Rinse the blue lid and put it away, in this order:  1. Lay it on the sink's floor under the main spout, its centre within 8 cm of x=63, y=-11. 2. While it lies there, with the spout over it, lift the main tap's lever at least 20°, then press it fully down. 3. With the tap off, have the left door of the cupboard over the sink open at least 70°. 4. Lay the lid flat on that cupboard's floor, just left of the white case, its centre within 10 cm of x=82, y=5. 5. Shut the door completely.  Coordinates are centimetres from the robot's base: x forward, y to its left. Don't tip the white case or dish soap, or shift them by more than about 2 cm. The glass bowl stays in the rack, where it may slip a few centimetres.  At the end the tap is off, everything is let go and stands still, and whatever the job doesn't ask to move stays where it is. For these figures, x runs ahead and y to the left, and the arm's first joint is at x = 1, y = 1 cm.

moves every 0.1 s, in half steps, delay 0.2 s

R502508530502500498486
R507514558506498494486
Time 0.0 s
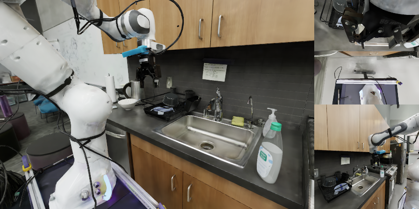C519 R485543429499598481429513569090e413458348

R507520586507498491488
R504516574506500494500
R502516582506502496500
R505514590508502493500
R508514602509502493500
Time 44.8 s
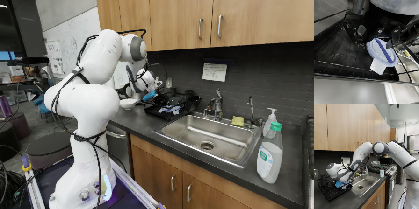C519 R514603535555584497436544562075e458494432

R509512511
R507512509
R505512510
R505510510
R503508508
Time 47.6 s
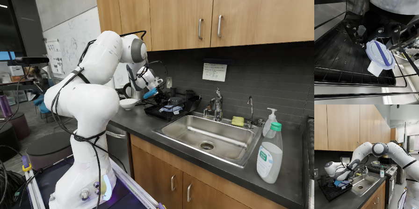C519 R515598537555583494436547561075e458495433

R506482498495500492500
R504486500496500494500
R504490502496498494500
R502492504496498494500
R502494504
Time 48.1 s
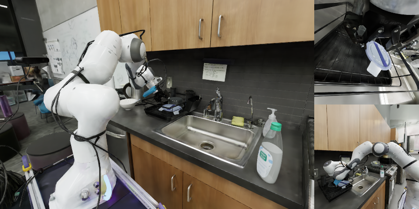C519 R514596537557582492437549560075e457495433

R502496504
R504496504
R504498504
R504498504
R506500504
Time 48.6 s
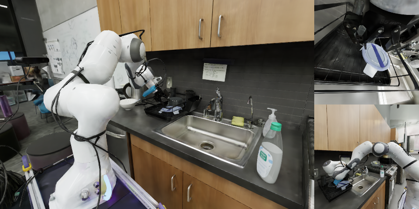C519 R514595537557582491437551559075e456495433

R506500504
R506502504
R504504504
R504504502
R502504502
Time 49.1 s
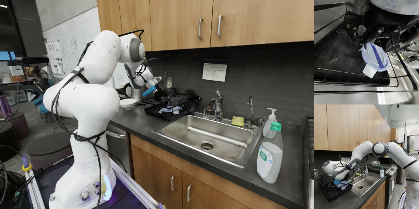C519 R515595537559581491438552559075e456495434

hold
hold
hold
hold
R488508501497508514500
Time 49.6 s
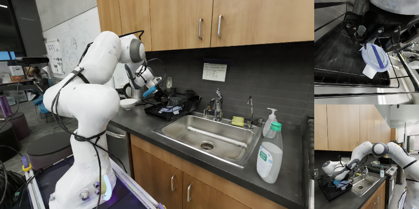C519 R515595537559580491438552559075e456497435

R478518502492514527500
R472534502489518537500
R470548506489518541500
R481556508491516537500
R489556509492514531500
R493550509494510527500
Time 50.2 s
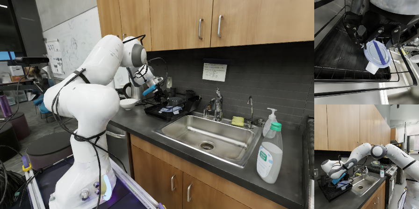C519 R512599536546587481436547561075e458503437

R491536511498508520500
R494522504499506516500
R498512500499504512500
R500506494499504510500
R501504492499502510500
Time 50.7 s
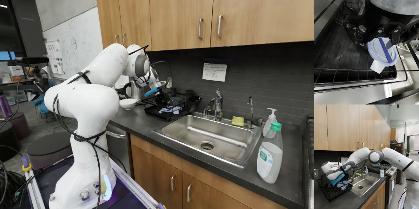C519 R513605536540588476436546561075e460512440

R503504488499502508500
R503502488499502508500
R499502490499502508500
R495502492499502508500
R493502492501502508500
